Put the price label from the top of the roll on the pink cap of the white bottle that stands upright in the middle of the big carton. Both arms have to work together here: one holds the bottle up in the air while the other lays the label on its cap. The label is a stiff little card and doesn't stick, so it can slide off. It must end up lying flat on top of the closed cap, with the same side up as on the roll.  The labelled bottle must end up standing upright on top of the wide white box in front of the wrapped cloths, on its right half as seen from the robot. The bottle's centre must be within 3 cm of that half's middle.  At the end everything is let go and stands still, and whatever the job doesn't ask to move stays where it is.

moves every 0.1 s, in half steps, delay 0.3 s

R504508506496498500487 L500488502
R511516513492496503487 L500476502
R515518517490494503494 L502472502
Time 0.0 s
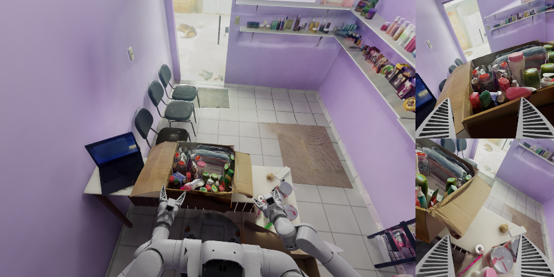C550 R588758364503566575588463529119e636723249 L456766375506536593594529482119e399707234

R515518517490494501500e515466509 L504474500e516504479
R517518517490494501500e517460509 L504472500e518508476
R511530509486494503500 L498466504
R511516509492498501500 L500478502
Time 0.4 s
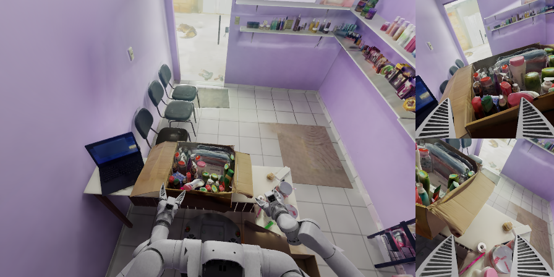C550 R590761367499570572588466534105e637722251 L457761375507536593594529482119e399706232

R511514511492496501487 L509488507500500498500
R511520513490494503487 L515490511498500496500
R517518517490494503495e509476517 L519484516498500496500
R515518517490494503500e510470519 L520482518
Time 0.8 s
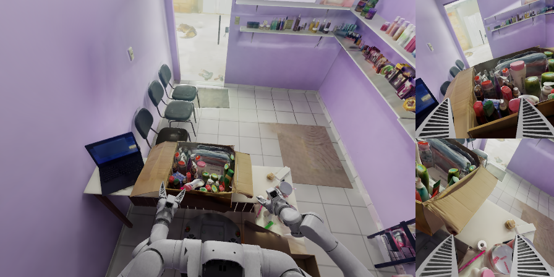C550 R592765369496574567587470539101e639717253 L457757376506537593594528482119e401707230

R513528513488496503500 L525484516500504498500
R513522515488496501500 L523484514
R513520515488494501486 L523490516498502496493e475510560
R515520517490494501486 L528496518498502496493e479520564
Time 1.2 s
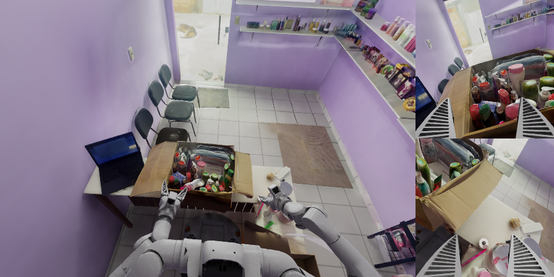C550 R594769372491579561586475545091e641713257 L460755378507539592595525482119e397711239

R515518517490494503494 L524498522498500498500
R513518517490494503500 L524502520498500496500
R515518517490496503500 L522496524500502496500e492524553
R513518517490494503500 L522500520498502496500
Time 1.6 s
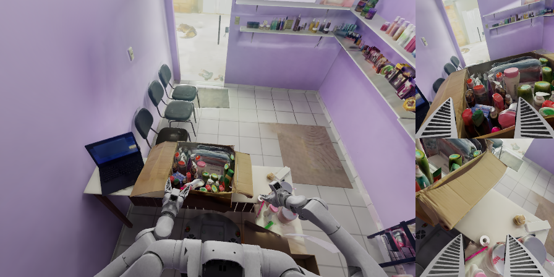C550 R597773375487583554584480550076e642710262 L465755381509541591596521481112e393713249

R509512513494496500500 L513500515
R507512511494496500487 L515498517500500498500
R509518513490496503487 L521504516498500496500
R513520515488496503495 L522496522500500496500
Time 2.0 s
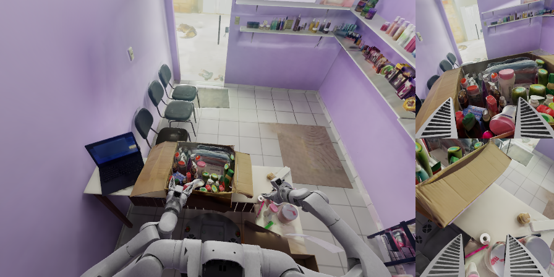C550 R600777378484587547583486555076e642708267 L470755384511543590596517480112e391718260

R513520517490494501500 L522496522500500494500
R512510525492494503500 L522496522500500494500e502516548
R518486543498494502500 L522498522498500496500
R518472547 L512494519
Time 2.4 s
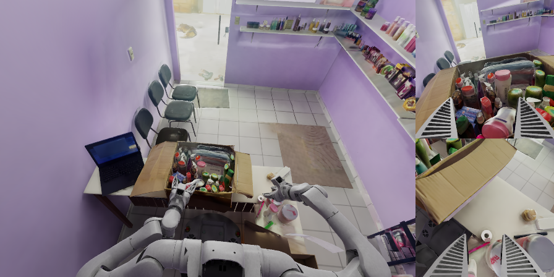C550 R601783378481590539581492558062e643706272 L474757386512545589597514479112e391721269

R514474545502496500492 L512496519500498498492
R510500527496496498492 L517502517498498494492
R513488539498496496500 L518496523498498494500
R514482547500496498500 L520498522496498496500
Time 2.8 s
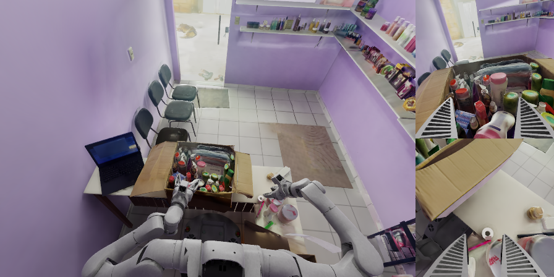C550 R603787380478592532579498562060e643710279 L478758389515546588597511478109e393727276

R512482547500496498500 L524500522496498496500e683678501
R505488540500496500500 L524496524496496494500e671644508
R500492526 L524494518495498492500e611580513
R501504516498498498500 L518496519496498494500
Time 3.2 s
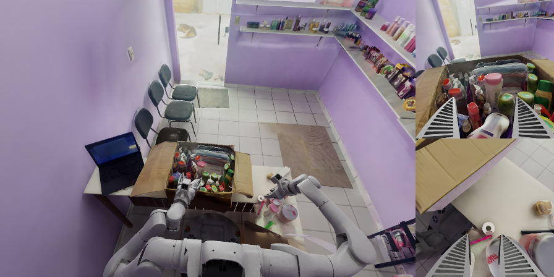C550 R605792381478595524576501565054e642713286 L482759392517547587597508477103e405746276

R501520508493496493500 L514506519496498496500
R495518510493496493500 L516510519
R495516514496498494500 L514510519496498498500
R497516514496498494500 L514510521494498498500
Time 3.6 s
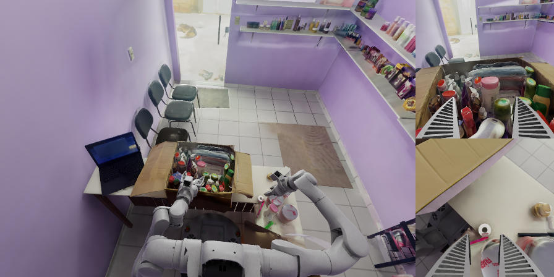C550 R606795384479596521575502566054e641717292 L486760396518547586597503478103e425762278

R499520510494496495500 L514510521494500498500
R497516510496496494500 L514508519496500498500
R499514512496498494500 L511510517
R498522506494498495500 L506512520
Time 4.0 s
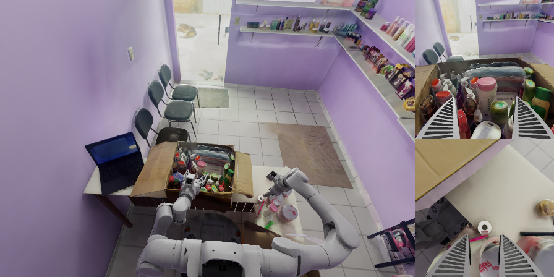C550 R606800385484598515573502568054e638720298 L489762400519548585598501478103e428764282

R497520510496498494500 L504514522498498500500
R497520508495498492500 L506514522
R499518512495498492500 L508514521
R504508524497498492500 L506514522500498500500
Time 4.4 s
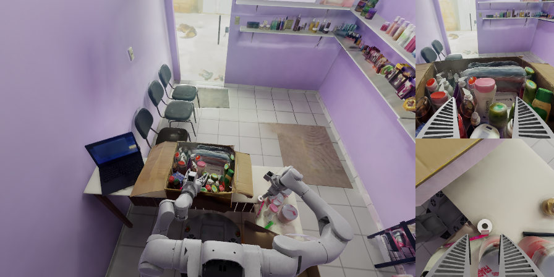C550 R605806385488599509571502570054e636721304 L491764403519550585598500478103e429764286

R501516514495496492500 L506512522
R499504514 L503506514e483490513
R499506508 L503506512e481490512
R500516502 L501510512
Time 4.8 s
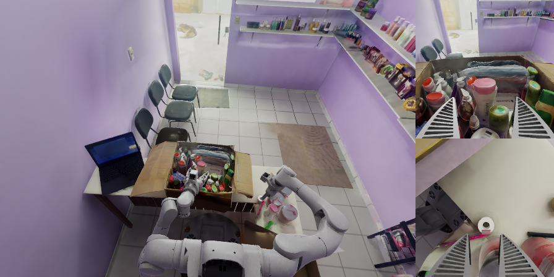C550 R605812385493600504570502572054e634720309 L492767407518550585598500479103e428764288

R500522502 L501510514
R498520502 L503508512
R498518502 L503506512
R498516502e500492504 L501506512500498500500
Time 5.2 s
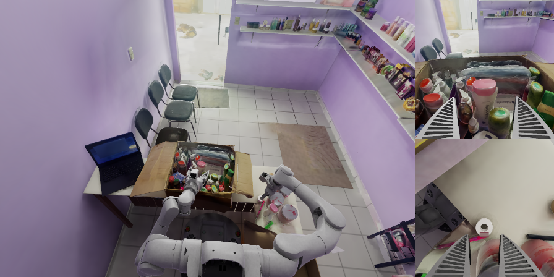C550 R605814386494600504569501572054e633720311 L493769410518550585598499479103e426762290

R498514502e502490506 L501506510
R505502514 L501504510
R502506506 L501504508
R498510500 L503504508
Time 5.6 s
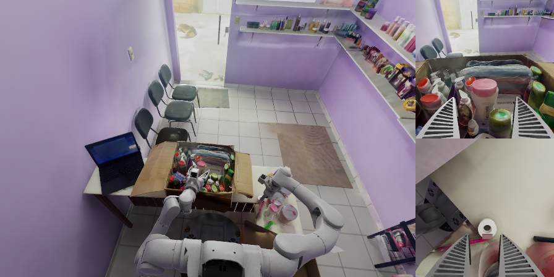C550 R604818385494600503569502572054e632721311 L493771412518550585598500480103e425762291

R498512498 L502504506
R498512498 L500502506
R498510500e500490506 L500504506
R498508500e501488508 L500504506e510506499
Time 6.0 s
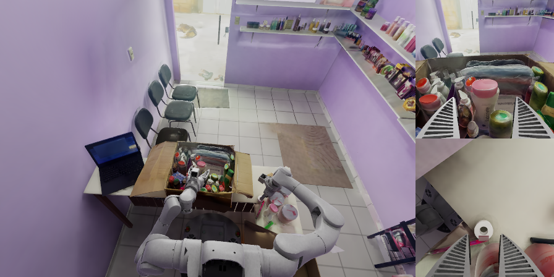C550 R605819386494600504569501572054e632721311 L494772413517550585598500480103e425762292

R503496514 L502502506e512506499
R500500506 L502504502
R500504502 L498504504
R500506500 L500504504
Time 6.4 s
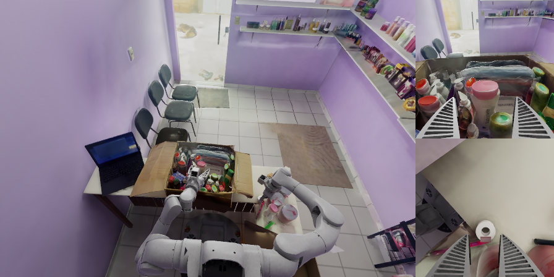C550 R604821386494600503569502572054e633720312 L494772414518550585598499480103e426762292

R500508500 L500504504
R498508500e501488508 L500502504
R498508500e501486508 L500502504
R501494516 L500502506
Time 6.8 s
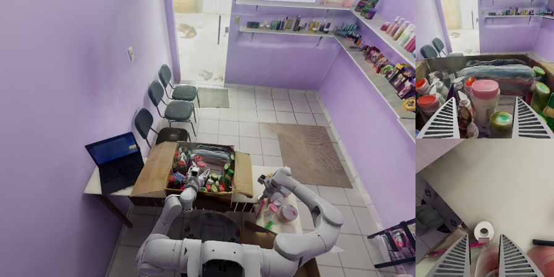C550 R605822386494600504569501572054e633720312 L494773414517550585598500480103e426762292

R500500506 L502502506
R500504502 L502502504e510506499
R500506500 L500502504e510506497
R500504500
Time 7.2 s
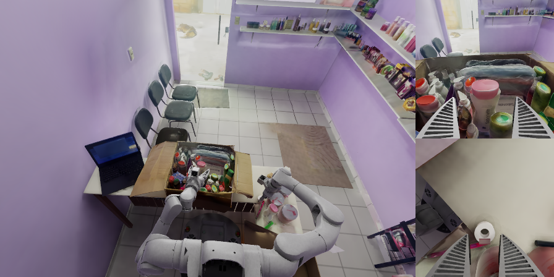C550 R604823386494600504569501572054e633719312 L494773415517550585598500480103e426762292

Re500492506
Re500492506 L498504500
R501494510 L498504500
R500498506 L498502500
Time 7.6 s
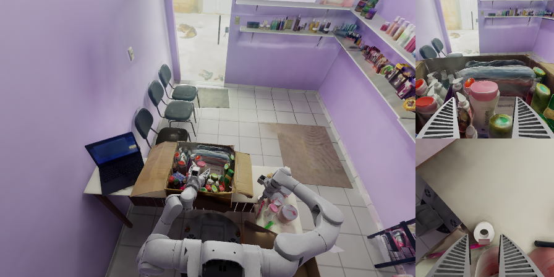C550 R604824386494600503569502572054e633719312 L495773416518550585598499480103e427763292

hold
hold
hold
hold
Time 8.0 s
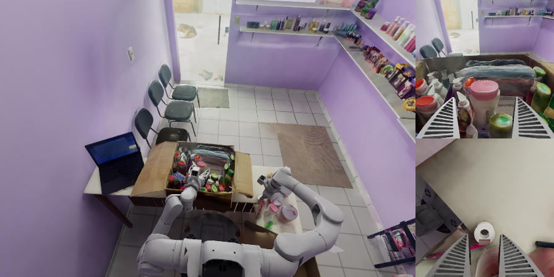C550 R604824386494600504569501572054e633718313 L494773416518550585598499480103e427763292

hold
hold
hold
R500504500
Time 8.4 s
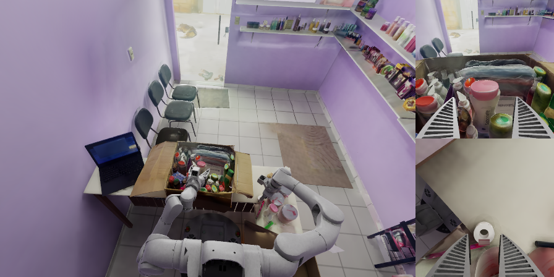C550 R604824387494600504569501572054e633718313 L494774416518550585598499480103e427763292

R498508500498500500500
R498510498
R498508502
R500506502
R500508498500500498500
R502508498e499488508
R500506498e501486510
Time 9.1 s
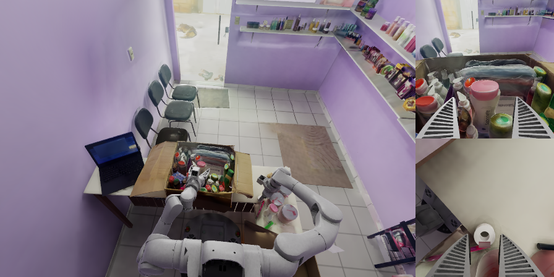C550 R604825387494600503570502572054e632718314 L494774416517550585598499480103e427763292

R501494516
R500500506
R500506500
R500506498
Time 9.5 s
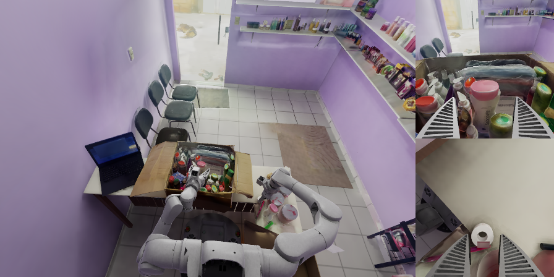C550 R604827386495600503570502572054e632717314 L494774416517550585598499480103e427763292

R500508498
R500508498e501490508
R500508496e501486508
R501494514
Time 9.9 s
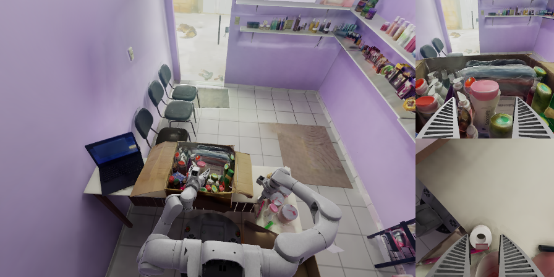C550 R604827387495600503570501572054e632717315 L494774416517550585598499480103e427763292

R501498508
R500502502500502500495
R500502500498500500495
R500502498498500500495
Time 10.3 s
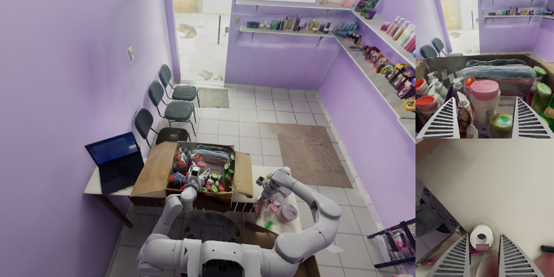C550 R604829387495600503570502572054e632715315 L494774416517550585598499480103e427763292

R502500500500500498495
R502498500502500500495
R498500496500500500495
R500502498500500500495
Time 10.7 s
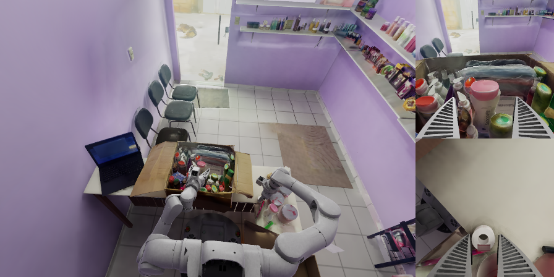C550 R604829387495600502570502572046e632715316 L494774416517550585598499480103e427763292

R498500500500500500495
R500500500500500500495
R502500500500500500495
R502500500500500500495
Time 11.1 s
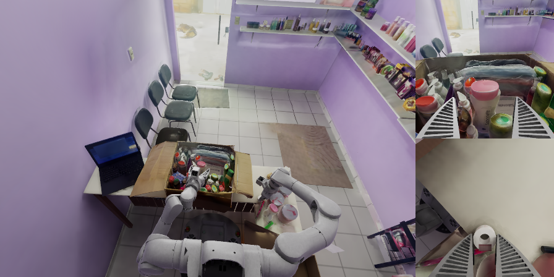C550 R604829387495600503570502572040e632715316 L494774416517550585598499480103e427763292

R502500500500500500508
hold
hold
hold
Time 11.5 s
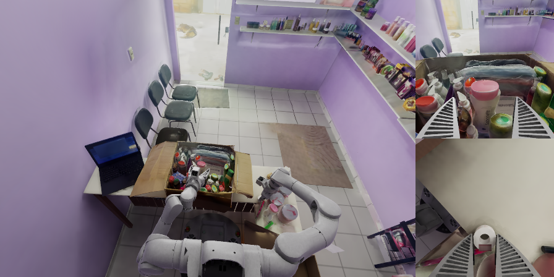C550 R604829387495600503570502572040e632715316 L494774416517550585598499480103e427763292

R500498502
R498496502500498500500
R491496509500492500500
R483496515500488500500
R487496513500492500500
R493498509
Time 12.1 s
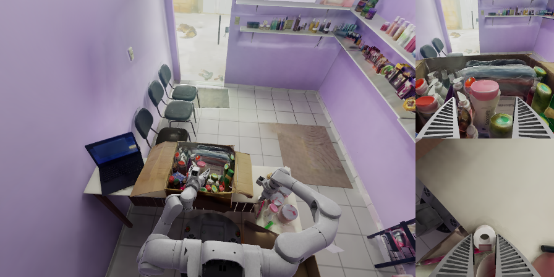C550 R604829387495600502569502573040e632715316 L494774416517550585598499480103e427763292

R494502504500496500500
R496502504e500486506
R496500504e502486506
R496498504
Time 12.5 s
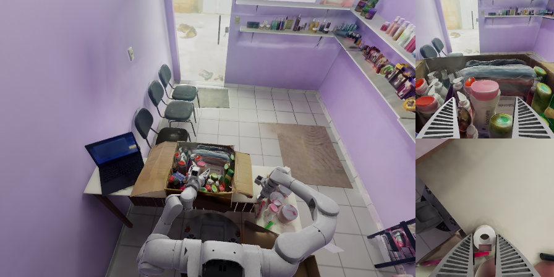C550 R602829388495600502565502576040e631715318 L494774416517550585598499480103e427763292

R496500504
R496500500502500500514
R496500500502500500511
R496500498500500502505
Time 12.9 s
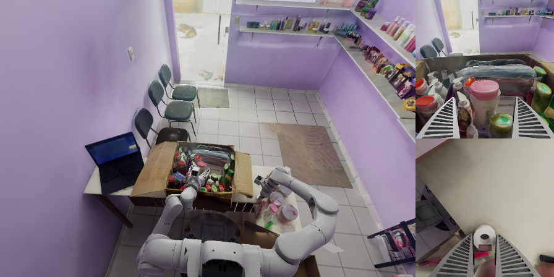C550 R602829389495600502564502576040e631713319 L494774416517550585598499480103e427763292

hold
hold
hold
R502488500
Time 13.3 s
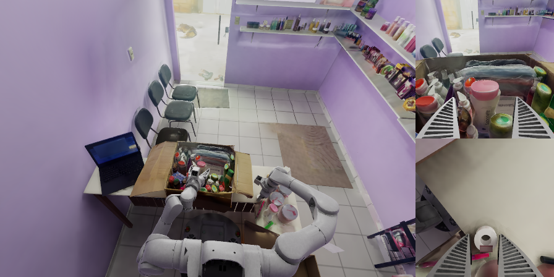C550 R601829389495600502564502577050e631713318 L494774416517550585598500480103e427763292

R500476500
R500476500
R502486498498500496500
R505494494496500494500
R506496496494500495500
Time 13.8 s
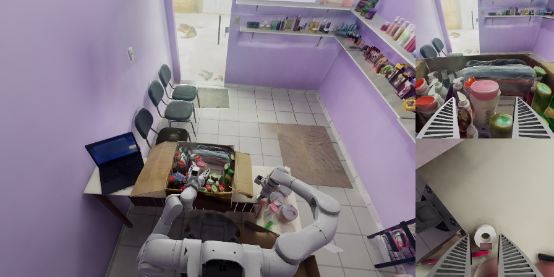C550 R602827389495600502564502576050e631712318 L494774416517550585598500480103e427763292

R510498495496500494500e494484519
R508498497498500494500e495482516
R503490508500500496500
R502494504
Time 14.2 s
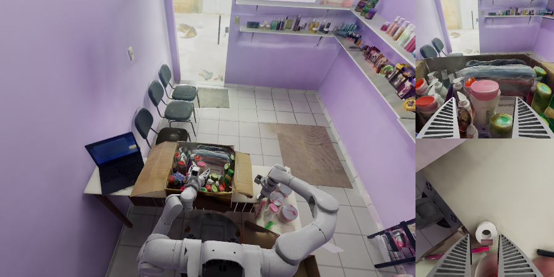C550 R603826387498600499565502576050e630711320 L494774416517550585598500480103e427763292

R506498498496500498495
R508500495496500496495
R508498499498500496495
R508498497498500496495e495482512
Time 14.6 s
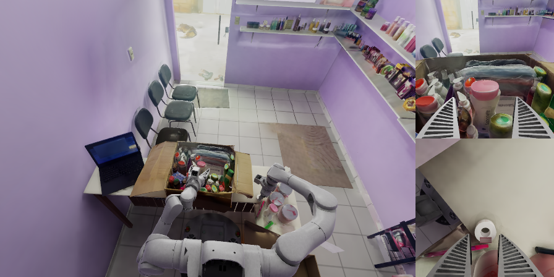C550 R603825387500600497565502576049e630709322 L494774416517550585598500480103e427763292

R508498497498500494495e493480515
R501490512500500496495
R504496502498500496495
R506498496498500496495
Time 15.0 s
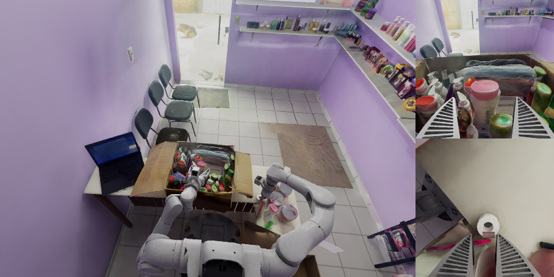C550 R605826385503600494565503576040e629708324 L494774416517550585598500480103e427763292

R506498496498500496500
R506500496e493482513
R506500498e495482510
R499490516
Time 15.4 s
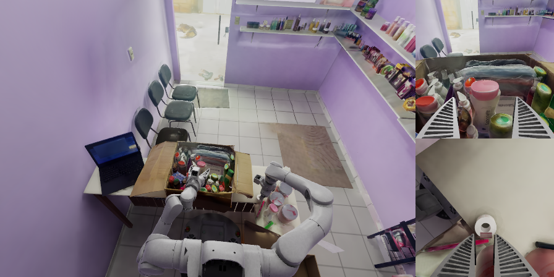C550 R605825386505600494565502576033e627707326 L494774416517550585598500480103e427763292

R498496506
hold
hold
hold
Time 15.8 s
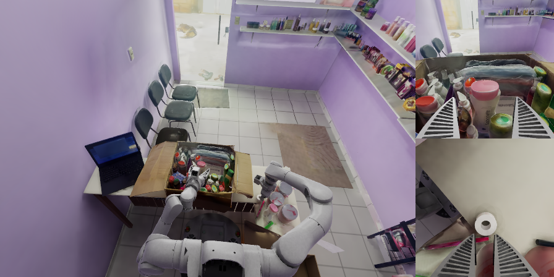C550 R606825385506600493565502576032e627705327 L494774416517550585598500480103e427763292

hold
hold
R505498510
R511498517498500500500
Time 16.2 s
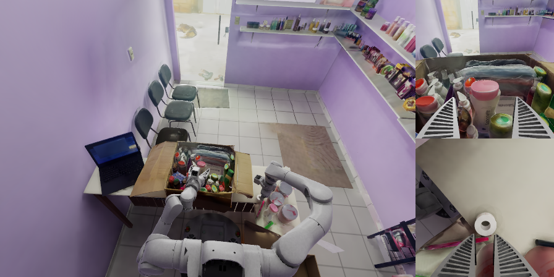C550 R606825385506600493565501576032e627704327 L494774416517550585598500480103e427763292

R514498523
R512498521
R511498517
R511498517
R509498515e493486511
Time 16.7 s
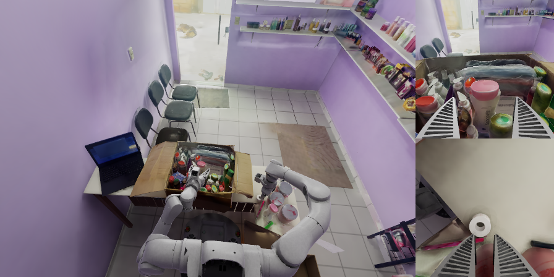C550 R607825388505600492565503576032e625704329 L494774416517550585598500480103e427763292

R509500511e495486508
R506494520500500504500
R507498511
R511498511498500502500
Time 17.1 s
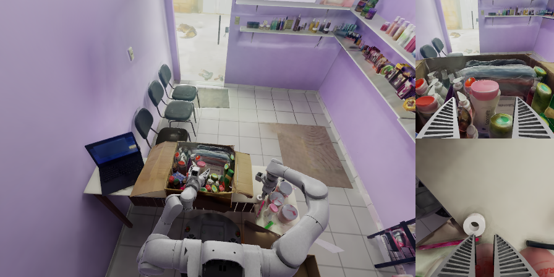C550 R609825390506599492565503576032e624703331 L494774416517550585598500480103e427763292

R507498507
R507498509500500502500
R509500507498500502500
R510500505498500502500
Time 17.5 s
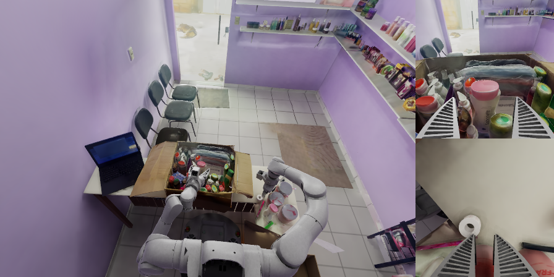C550 R610825392503599490565505576032e623702332 L494774416517550585598500480103e427763292

R506500505
R506502503
R506502503500500502500
R506502502
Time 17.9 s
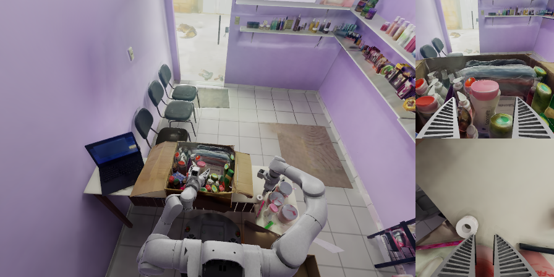C550 R611824394501599490565507576032e623702332 L494774416517550585598500480103e427763292

R508502501498500502500
R508502501
R508502501
R506504500498498500500
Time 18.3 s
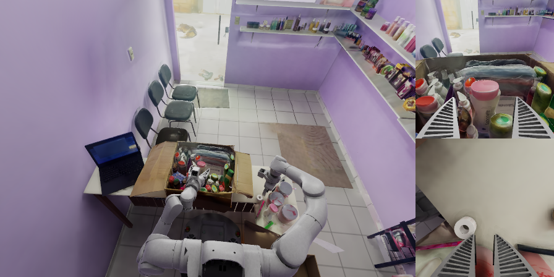C550 R611824395499599490565508576032e623702332 L494774416517550585598500480103e427763292

R506504502
R506502502498500502500
R506502500
R508504499
